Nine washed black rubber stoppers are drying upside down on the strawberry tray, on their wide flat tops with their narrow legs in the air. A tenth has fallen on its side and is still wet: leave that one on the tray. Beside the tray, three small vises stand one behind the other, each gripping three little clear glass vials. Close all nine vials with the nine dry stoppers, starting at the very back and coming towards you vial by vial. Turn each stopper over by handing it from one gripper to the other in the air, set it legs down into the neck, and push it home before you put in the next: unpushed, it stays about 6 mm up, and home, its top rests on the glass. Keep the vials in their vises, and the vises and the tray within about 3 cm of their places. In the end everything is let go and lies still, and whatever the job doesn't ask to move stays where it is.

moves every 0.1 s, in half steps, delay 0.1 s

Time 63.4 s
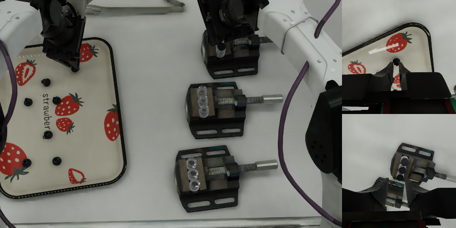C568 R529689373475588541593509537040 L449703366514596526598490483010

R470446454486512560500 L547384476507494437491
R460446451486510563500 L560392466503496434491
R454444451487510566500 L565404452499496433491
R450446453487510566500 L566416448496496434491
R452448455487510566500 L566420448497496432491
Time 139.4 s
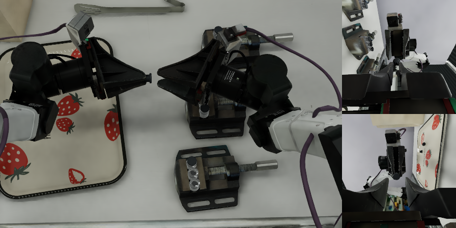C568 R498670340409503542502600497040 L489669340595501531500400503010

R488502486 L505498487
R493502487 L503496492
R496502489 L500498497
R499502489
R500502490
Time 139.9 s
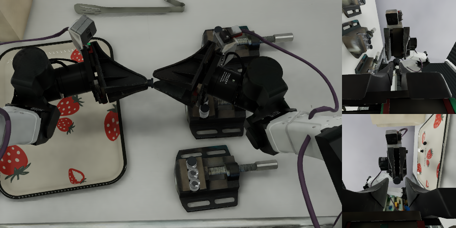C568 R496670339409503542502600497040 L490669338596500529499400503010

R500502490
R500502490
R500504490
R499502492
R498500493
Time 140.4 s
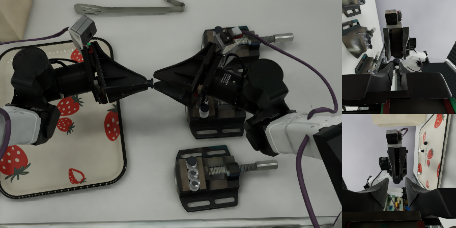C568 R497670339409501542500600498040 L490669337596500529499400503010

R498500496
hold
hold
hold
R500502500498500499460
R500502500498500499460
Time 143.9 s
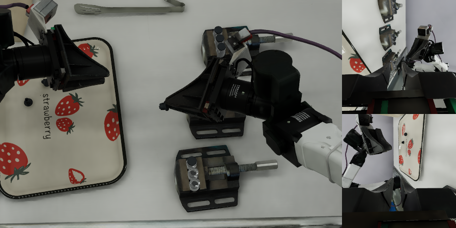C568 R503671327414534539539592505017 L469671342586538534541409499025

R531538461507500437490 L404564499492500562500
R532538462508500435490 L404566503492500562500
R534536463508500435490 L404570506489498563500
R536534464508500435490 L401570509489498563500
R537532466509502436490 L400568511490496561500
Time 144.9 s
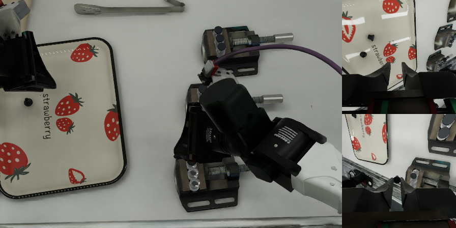C568 R508681307450578538587546519017 L439687344540584535590457500025

R537528491509506449490 L423552521497494546500
R533522500507508462490 L444538520497496533500
R529518505507508465490 L454540517498496529500
R524512508507506468490 L462542516498496529500
R518510506509504469490 L466542514498496529500
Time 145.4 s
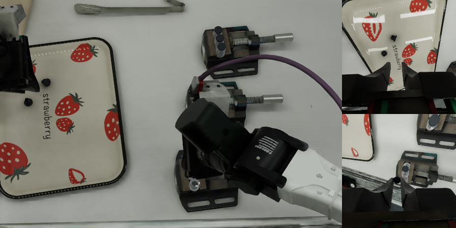C568 R511685303468585541594525521017 L429692345520591536598478501025

R516512505508504471490 L471544511497496526500
R518510506507506472490 L478548506494496523500
R515504510504506478490 L485544503494498518500
R514504511506506479490 L486544505494498518500
R514506511506506479490 L488544503495498516500
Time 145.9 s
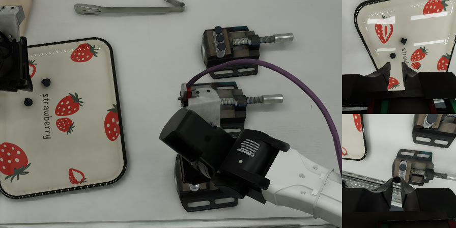C568 R512687302478588542596513523017 L425695347508592538600491503025

R513508510507506478490 L490544503494496518500
R511506511505506481490 L493540502495498513500
R510502513504506485490 L495534503493498509500
R510498513506508489490 L496532502493496505500
R510496513505508491490 L494530501493496505500
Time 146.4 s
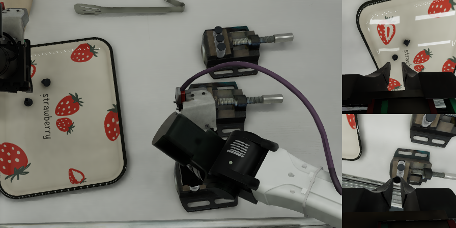C568 R512688302483589543597507524017 L424697347502593538600496502025

R510496513505508491490 L497528500495498503500
R507498511503506492490 L497528500495498503500
R505500507502504494490 L498526499493498502500
R506502502 L500518497
L501506498
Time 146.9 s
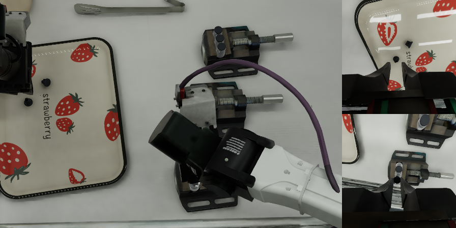C568 R513688303487588545598503522017 L424700347501594535600498503025

hold
L502496501
L502496501
L502496501
L502496501
L500496500
L500496500
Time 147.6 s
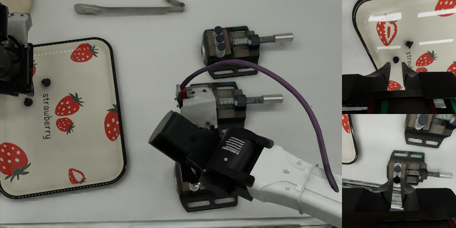C568 R514688303488588546598502521017 L424701347500594535600499503025

L500496500
L500496500
L500496500
hold
L499496502
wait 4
R497504498 L498504499
R498508496497500500490 L498510496497500500500
R498510496497500498490 L499516494494500501500
R498514496 L499524492490500500500
R498518496495500496490 L497530490490500500500
R498520496495500496490 L499534489487500500500
R500522497494500495490 L499534489487500500500
R498522499494500495490 L499532489487500500500
R497524498494500495490 L497526490490500500500
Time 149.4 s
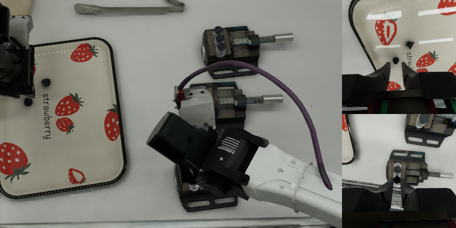C568 R514690303490589544598500522017 L424703347500595532600499503025

R497524498495500493490 L498520493492500501500
R497526500495500493490 L498518493493500499500
R500530500495500491490 L498518493493500499500
R511534493493500489490 L498518493493500499500
R520538488491500488490 L499516494493500499500
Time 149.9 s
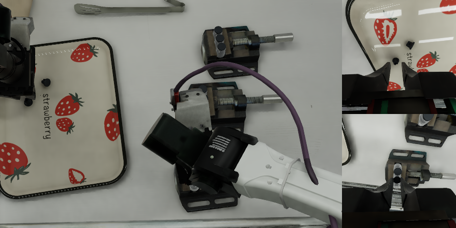C568 R514693303493590542598497522017 L424704346500595531600499503025

R529540482490502487490 L499510494
R536546477488502483490
R541552474486502482490 L499496502
R545554472486502482490 L500496503
R549558470486502479490 L500494503
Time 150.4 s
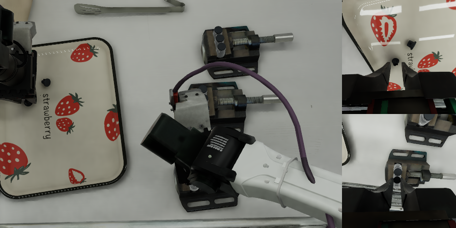C568 R513693303493590542598497522017 L424707345500596528600499503025

R553562468484502478490 L499494504
R556566465481502475490 L499496504
R560568463481502472490 L499496504
R564572461479502471490 L499494504
R564572461479502471490 L499496504
R564570461479502471490 L499496504
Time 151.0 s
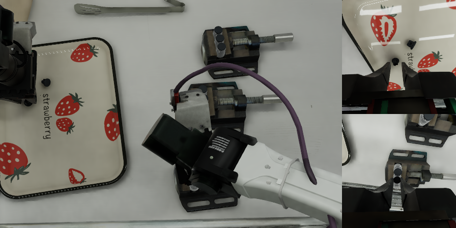C568 R514693303493590543598498522017 L424706345500596528600499503025

R561570461479502471490
R561570461479502471490
R561570461479502471490
R561570461481502472490
R561570461481502472490
R561570461481502472490
R560570463479502471490
R560570463479502471490
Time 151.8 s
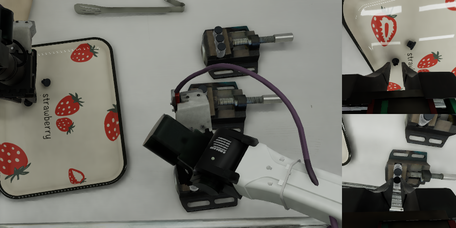C568 R514693303492590543598498522017 L424706345500596528600499503025

R560570463479502471490
R545552472486502479490 L500498500502500501476
R530534481491502488490 L500498500502500501476
R516516490495502496490 L500498500502500501485
R502500497500502503490 L502498501500500500491
R502500497 L502498501500500500491
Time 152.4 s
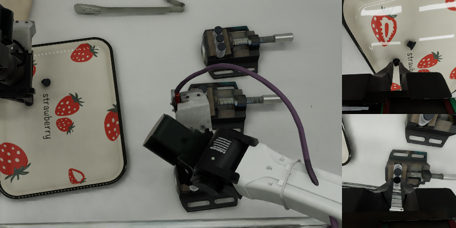C568 R514693303492590543598498522017 L424706345500596528600499503010

R504502495 L502498501500500500491
R504502495500502503517 L502488504506500499491
R504502495500502503517 L501476506508500499491
R502486497504502508516 L501460508513500500491
R501470498506502512500 L500444513518500499491
R503464500504502521508 L504440511516500490491
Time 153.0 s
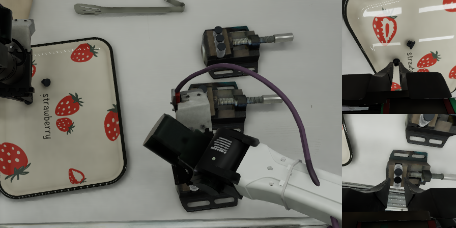C568 R513692303490589544598500521032 L424704346500595530600499503010

R503470500501502528508 L509444505510500477491
R504476508494502536506 L527444498504502462491
R505478517490504543500 L541440489498504450491
R498476529489502550500 L568436482496506444491
R490474533489498553500 L586432478497506439491
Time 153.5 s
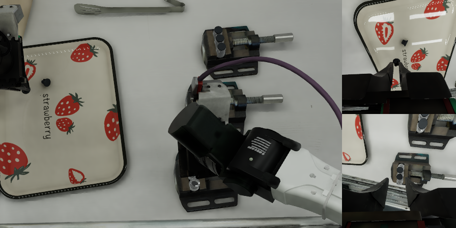C568 R514684305474585546597520517040 L426694348513592536599485504010

R483476535491494554500 L599436474497506436491
R478476538492492555500 L603438472496504434491
R475478539493490558500 L607442474495504432491
R474476540494490559500 L611442475496504431491
R472472542496490560500 L613446472496506431491
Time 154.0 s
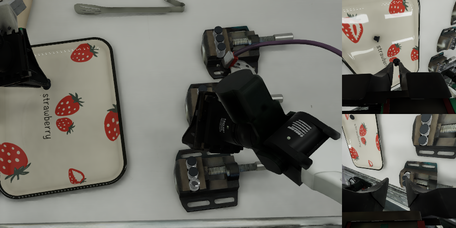C568 R514680315452576543586550509040 L439685346542584535589454503010

R470468542498492562500 L615450470496506431491
R468468544496492563500 L619456468496508431491
R468474544493494563500 L619456471496508431491
R467476545492494562500 L617456474496508431491
R468474544493494563500 L614452478499506430491
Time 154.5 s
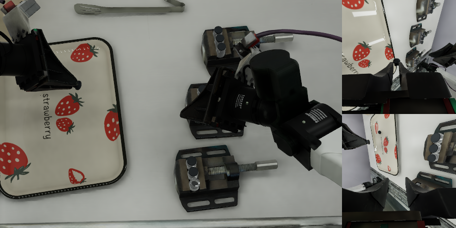C568 R512676325430557543565575506040 L456679342568565533568427504010

R467468545495494565500 L612450481500506429491
R469466547497494566500 L609448481501508430491
R467464545498494564500 L609444484503508428491
R468464541499494563500 L604442485505508432491
R476464524503494548500 L575448488506508447491
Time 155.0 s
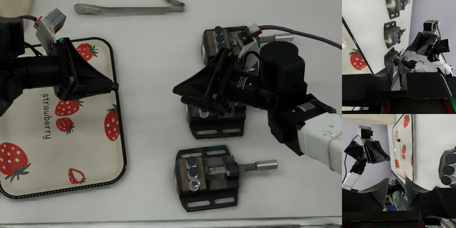C568 R507674335416534542536593499040 L475676339587538532538408507010

R476464517503496548500 L565452492505508448491
R479466511504498546500 L555466495504508450491
R483474509502498542500 L548486487500508457491
R486486502500498536500 L543492480498510463491
R487482495502496530500 L535482482502508468491
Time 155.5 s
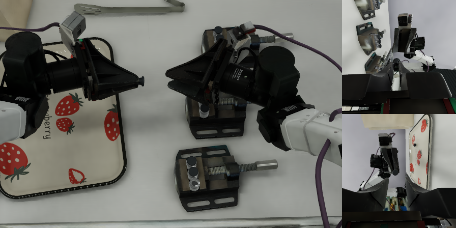C568 R503672341411513544512599495040 L486672339594513532511401506010

R481480485506496522500 L522482484506508477491
R481488482505496514500 L514494483503506487491
R484496482504496508500 L505504484501506493491
R487504485 L504510482498504496491
R489510489 L504516482497504498491
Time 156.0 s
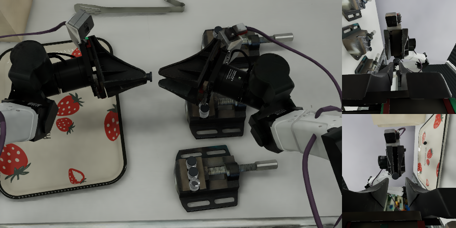C568 R499668340409502542501600497040 L490667340595501531500400502010

R490512490 L504520482496504499491
R489514491 L504522485494504501491
R492514494 L503516490
R497514495 L502508494
R498514496
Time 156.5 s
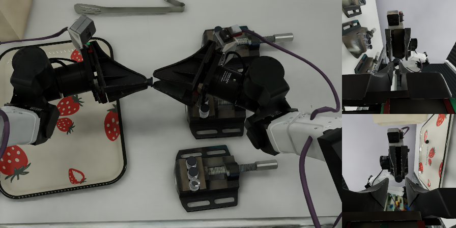C568 R496668339409502541500600497040 L490669338595501530499400504010

R501514496
R501514496
R501514496
R501514496
R501512496
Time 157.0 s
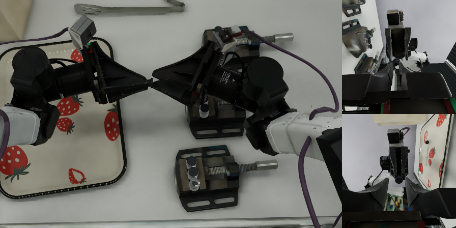C568 R496668339409501542500600497040 L490669337596500529499400504010

R501510496
R502502497
hold
hold
hold
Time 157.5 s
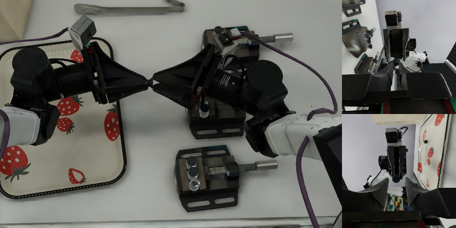C568 R496670338409501542500600497040 L490669337596500529499400504010

R500498500
R499496502
R499496502
R499496502
hold
hold
R499496502
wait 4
R499496502
R499494502
R499494502
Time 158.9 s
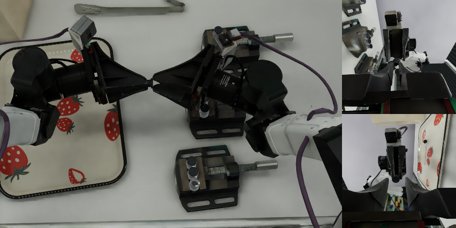C568 R496670338409502542501600496040 L490669337596501529499400504010

R499492502
R499492502
R499492502
R499492502
R499492502
R499492502
R500494500
R500496500
hold
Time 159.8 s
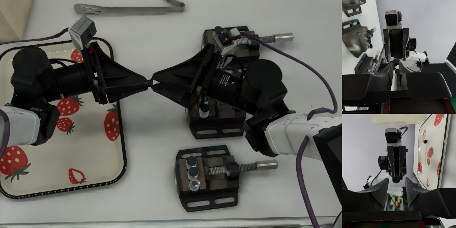C568 R496670338409502542501600497040 L490669337596501529499400504010

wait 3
R500498500502500501460
R500498500500500500460
R500498500500500500474
R500500500500500500484
R500498500500500500484
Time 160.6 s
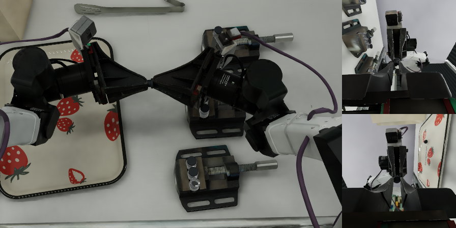C568 R496670338409502542501600496017 L490670337596501529500400504010

R500498500500500500484
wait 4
L500498500501500498516
L499498502501500498516
L500498500501500498514
hold
R500506500
R500506500
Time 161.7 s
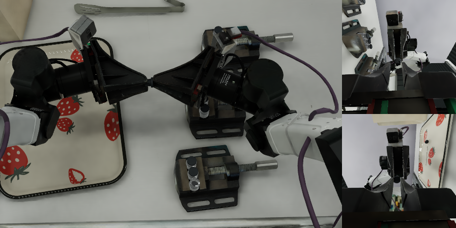C568 R496669338409501542500600497017 L490669337596500529499400503025

R500506500
R500506500
R500506500
R504506501 L492502501
R507506501 L484502500
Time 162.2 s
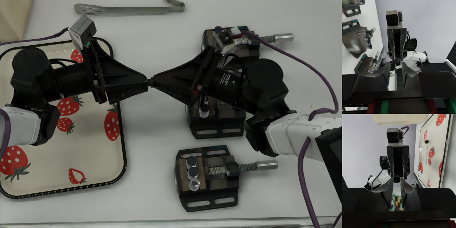C568 R496669338409501542500600497017 L490669337596500529499400503025

R514508495501500488490 L476500502499496502500
R520510490503498477490 L473500499499492502500
R528514477506498464490 L459496504502484501500
R534518463509496453490 L451488505504478501500
R536532454508496445490 L443474508508474499500
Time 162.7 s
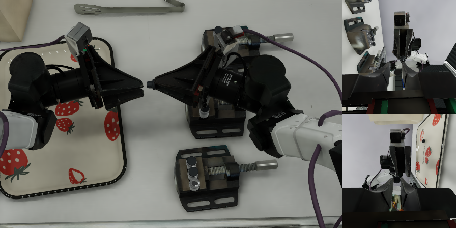C568 R497667336409508541508600499017 L487673336595502531500400508025

R536552447502494438490 L439464510513472500500
R535566446499496433490 L437462512513470500500
R533570445499496433490 L437466512511470499500
R530566439499494433490 L439470510510470500500
R534564437502494433490 L439472510510470500500
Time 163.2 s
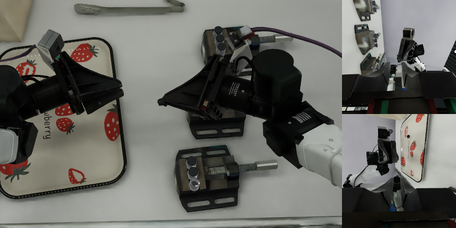C568 R502668327415532541538592506017 L477671336589502545499400508025

R537562440502496433490 L439470510510470500500
R538560441502496433490 L439470510509472502500
R538558441502498433490 L437472512507472501500
R540556442503498434490 L436476511507470501500
R544556443505498432490 L437480509504470501500
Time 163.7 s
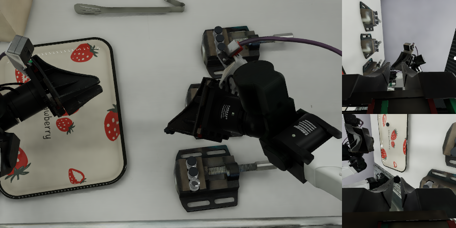C568 R505673316429558540566574512017 L466668336581501559498400505025

R546554447505498432490 L437482506502470501500
R547550450506500434490 L438478508504472501500
R548548451506500434490 L437480506502472501500
R547550456507502437490 L441486507500472500500
R548548464506502441490 L447490507500474500500
